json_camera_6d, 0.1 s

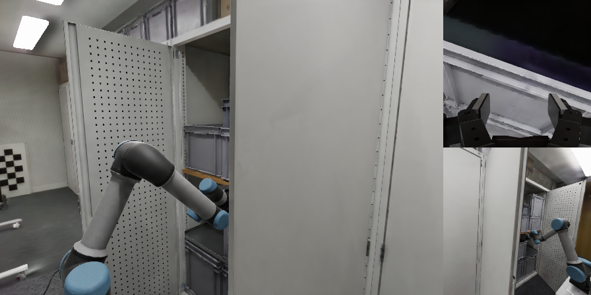R 71 351 1275, 49 61 63, 84 -14 -52, 56. Camera 728, 0 -99 -14
{"arm": {"position": [0.071, 0.351, 1.275], "rotation": [0.230, -0.782, 0.579, 0.842, -0.139, -0.522], "gripper": 0.056}}

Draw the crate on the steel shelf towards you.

{"arm": {"position": [0.093, 0.365, 1.298], "rotation": [-0.121, -0.614, 0.780, 0.901, -0.397, -0.173], "gripper": 0.056}}
